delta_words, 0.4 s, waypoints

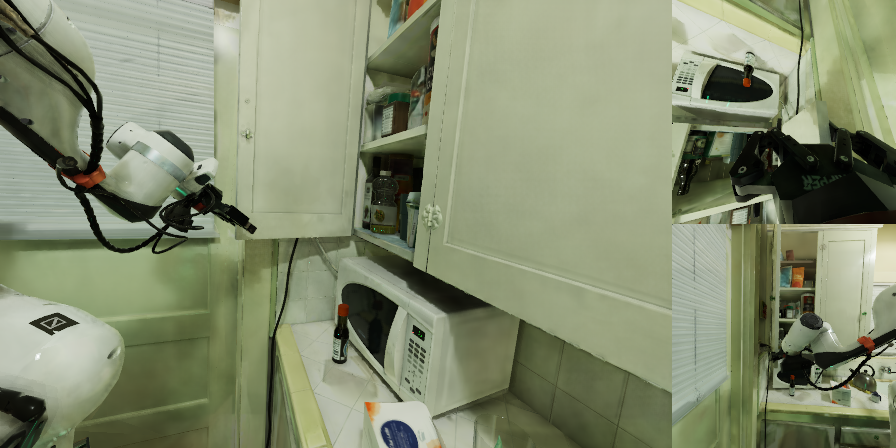R -239 125 751, 58 59 55, -69 0 72, 74. Camera 503, 1 13 99, 100 -7 0

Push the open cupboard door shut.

R right 59 up 2 near 71 tipaway 1 cw 6 tipright 1 close 1
